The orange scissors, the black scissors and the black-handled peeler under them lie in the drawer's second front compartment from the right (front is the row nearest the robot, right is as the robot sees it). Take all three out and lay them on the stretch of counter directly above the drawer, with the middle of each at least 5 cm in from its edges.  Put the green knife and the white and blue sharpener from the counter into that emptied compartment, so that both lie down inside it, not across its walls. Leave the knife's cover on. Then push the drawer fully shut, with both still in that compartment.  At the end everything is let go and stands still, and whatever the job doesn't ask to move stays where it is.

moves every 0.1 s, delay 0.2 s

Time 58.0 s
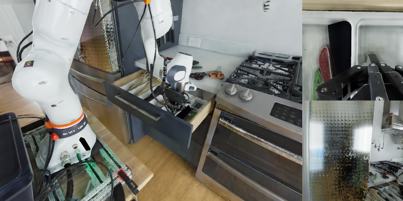C536 R530646412489599490425498566000e478490376

R495481493502497499500
R493471494503494498500
R499464505505487497500
R504460517506482496500
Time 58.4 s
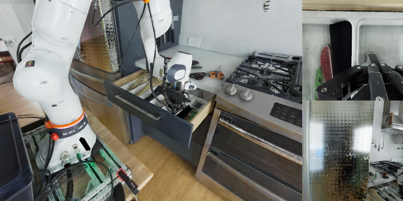C536 R531644413490599490424499565000e477489377

R507466523506481496500
R507474521505484497500
R507482517504487498500
R507488513503489498500
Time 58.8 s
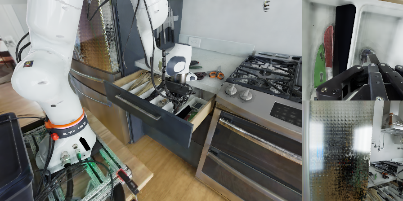C536 R533635418496600494415499553000e473484374

R507491511503491499500
R505493507502494499500
R505494506502495499500
R505494506502495499500
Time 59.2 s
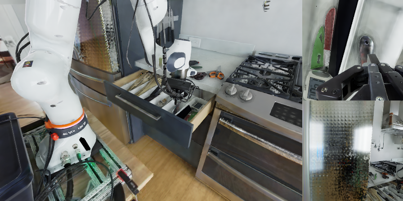C536 R535632423498600497410500544000e472483374

R505494506502495499500
R505494507502495500500
R505494507502494500500
R504496505501495500500
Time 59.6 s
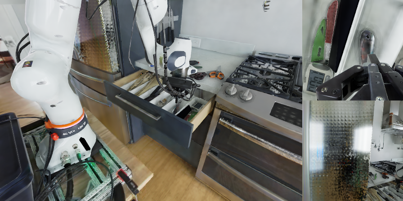C536 R537631425500600498409500541000e472483374

R502497503501497500500
hold
hold
hold
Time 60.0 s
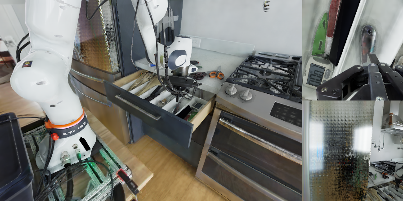C536 R538629427500600499408501538000e472483374

R499507498500499501538
R498515496500501501538
R498523496500501500536
R498527497500502500525
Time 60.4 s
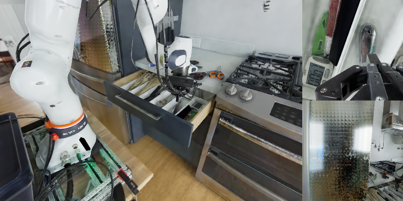C536 R538630426500600499407500538008e472484374

R499522497500502500516
R500520498500502500506
R502518499
R503516500
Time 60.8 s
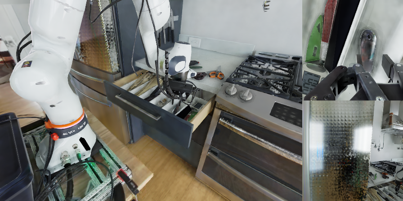C536 R536636426499600500407499538038e475487374

R503514500
R503513500
R503512501
R503512501
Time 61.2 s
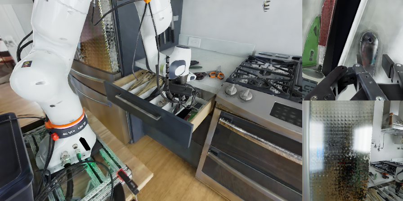C536 R536640425499600501407498538038e478489375

R503512501
R503511501
R503509500
R503506500
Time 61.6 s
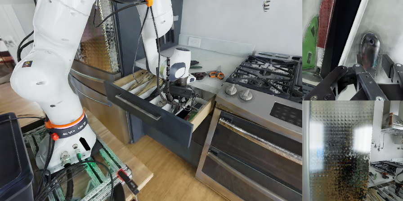C536 R536643425498600501408498538038e479491376

R503504500
R503502500
R502502500
R501502500
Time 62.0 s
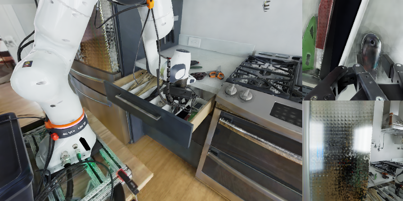C536 R537644425499600501408498538038e480492376

hold
hold
hold
hold
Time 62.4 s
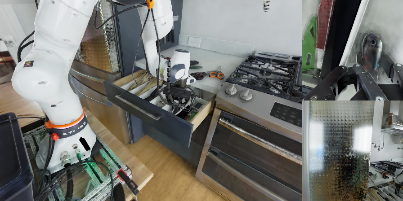C536 R537645426500600500408500539038e480492377

hold
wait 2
R500500500500500500461
R500500500500500500461
R500500500500500500465
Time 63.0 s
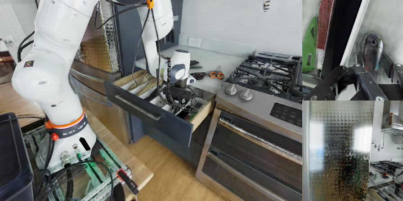C536 R537645425500600500408500539036e480492377

R500500500500500500469
R500500500500500500469
R500500500500500500469
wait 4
R499490499
R499481499500501500490
R495464494500505500490
R490448489500508500490
R484431484500512500490
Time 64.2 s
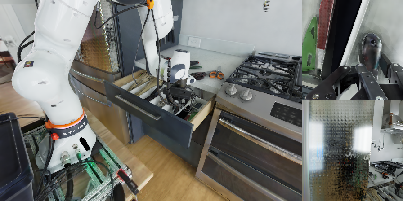C536 R537644425500600500408500540031e479491377

R478421480500515501490
R474416479500516501490
R474437481499511502490
R473440482499511502490
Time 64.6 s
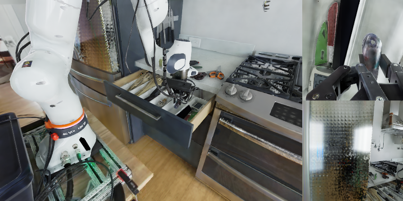C536 R538629423502600501413501549031e471483373

R475442485499512503490
R478437488500513504490
R482442490500511503490
R483449492500509503490
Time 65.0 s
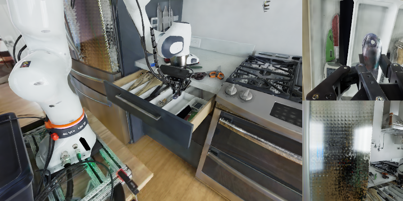C536 R535612420502600500419502559031e457473369

R483467494500506503490
R483482495500504503490
R484492496500503503490
R485497496500502504490
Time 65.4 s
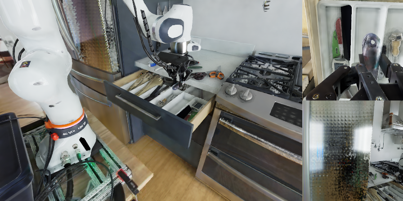C536 R535598419503600500424503565031e448469367

R485497496500502504490
R486496497501501504490
R489496497
R492495497
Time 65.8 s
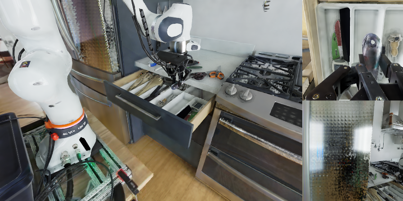C536 R533598419502600499425502566031e447468367

R496496498
R498498499
hold
hold
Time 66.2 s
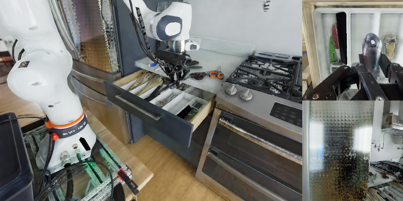C536 R531597418500600500426500567031e445468366

R501502500
R502501501
R502501501
R502501501
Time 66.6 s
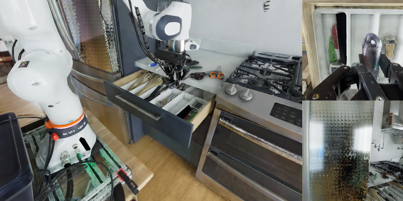C536 R530597418500600500425500566031e444468366

R502501501
R502501501
R502501501
R505501512500504499490
R509502523500507499490
R514502536500511499490
R518503546500513499490
R519504548499513499490
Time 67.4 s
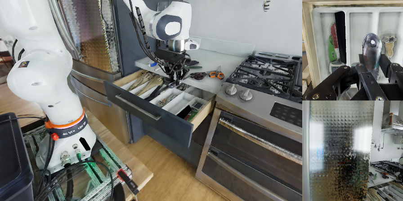C536 R531596420500600501428499569031e445468367

R521505548498514499490
R521506548498514499490
R522506548498515499490
R523506548498515499490
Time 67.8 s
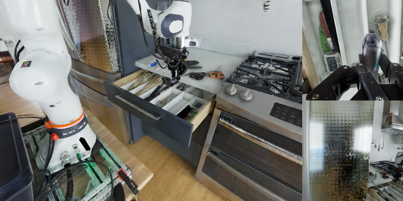C536 R534596434501600503437498578031e452471370

R523506548498515499490
R524506548497515499490
R524507548497516499490
R525507548497516499490
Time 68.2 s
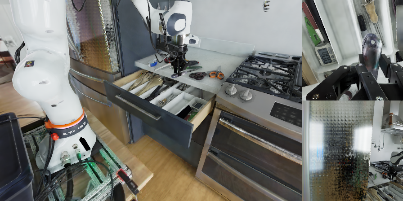C536 R539596448502600504449497586031e459476375

R525508548497516498490
R521508533496511498490
R521512529496509498490
R520515525496508498490
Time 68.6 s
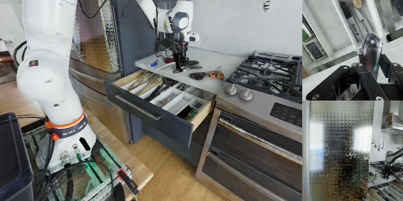C536 R543596462502600505461497592031e465481381

R520516524496508498490
R518516523496507498490
R516515520496506498490
R513512513496505498490
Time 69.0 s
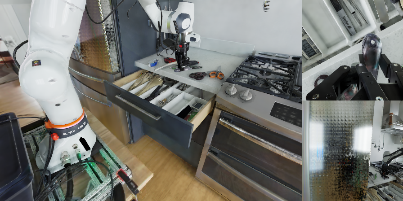C536 R547599469502600504468496595031e470487385

R512512509496503497490
R511512506496502497490
R510513505496502497490
R510513506496502497490
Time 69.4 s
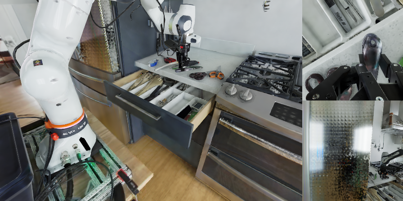C536 R549601473502600505471496596031e472491388

R510513506496501497490
R510514506496501497490
R509512505496501497490
R507510503496501497490
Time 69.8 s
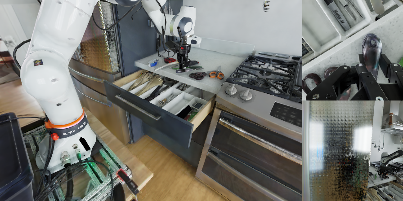C536 R550603475502600505472496596031e474493390

R506507502496501497490
R506506501496501497490
R506505501496501497490
R505505501496501497490
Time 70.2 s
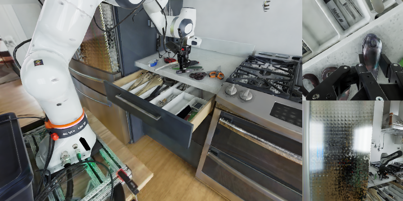C536 R551605476501600505472496596031e475494390

R503505501496501498490
R502504501497501499490
R502502500
hold
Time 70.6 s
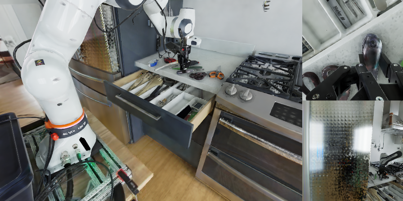C536 R552606476504600502472499596031e475495392

hold
hold
hold
hold
